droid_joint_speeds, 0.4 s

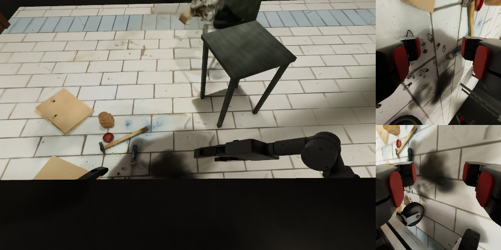R joints 99 -87 62 104 33 -79 -149, 427 -94 190, 21 61 -76, 8 -79 -61, 106. L joints -30 -67 90 -109 -95 11 -15, 345 413 59, 66 -31 -68, 70 -8 71, 105. Torso joints 54. Base. Camera 136 -2 968, 51 0 -86, -1 -100 0

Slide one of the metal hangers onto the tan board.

[0.00, 0.00, 0.00, 0.00, 0.00, 0.00, 0.00, 0.00, -0.15, -0.05, -0.56, 0.37, -0.37, 0.87, 0.52, 0.00, 0.000, 0.000, 0.000, 0.000]
